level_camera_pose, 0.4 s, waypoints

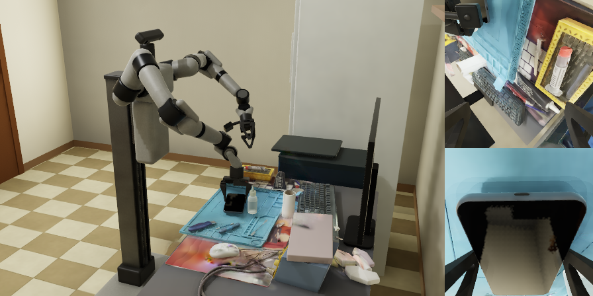R 52 817 1629, -4 97 -26, 99 1 -11, 78. L 125 678 1940, 11 70 -71, 8 71 70, 89. Camera 843, 0 34 94, 100 0 0
R513704657496597474599501489078 L531670735511570429508571570089

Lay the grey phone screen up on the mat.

R514705657498597476599500490037 L531670735511570429507570571090
